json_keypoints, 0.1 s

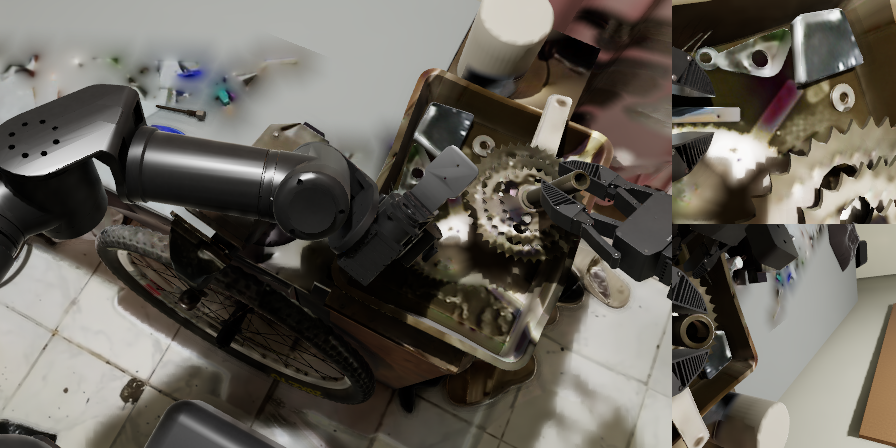R 581 -226 958, 34 84 -41, 93 -37 1, 29. L 525 -99 786, 48 -13 -86, -35 -94 -5, 30. Camera 233 -100 1569, 28 13 -95, 46 -89 1
{"right": {"points": [540.4, -327.0, 1007.8, 558.6, -216.6, 957.8, 604.2, -234.8, 958.4]}, "left": {"points": [466.4, -83.0, 889.7, 515.9, -122.5, 784.7, 533.3, -75.6, 787.2]}}

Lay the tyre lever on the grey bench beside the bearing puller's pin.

{"right": {"points": [540.4, -326.9, 1007.8, 572.1, -222.0, 958.0, 590.7, -229.4, 958.3]}, "left": {"points": [468.1, -84.0, 883.4, 517.1, -124.0, 778.1, 535.0, -76.0, 780.8]}}
